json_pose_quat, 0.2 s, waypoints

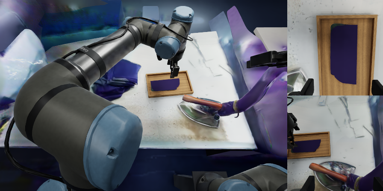R 371 -358 438, 50 2 -87, 2 -100 -1, 88. L 561 -136 168, -1 0 -100, 100 9 -1, 87. Camera 84 -2 771, 47 1 -88, 1 -100 -1
{"right": {"position": [0.371, -0.358, 0.438], "rotation": [0.007, -0.966, -0.010, -0.259], "gripper": 0.088}, "left": {"position": [0.561, -0.136, 0.168], "rotation": [0.004, -0.675, -0.738, 0.001], "gripper": 0.087}}

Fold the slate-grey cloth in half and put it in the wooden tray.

{"done": true}
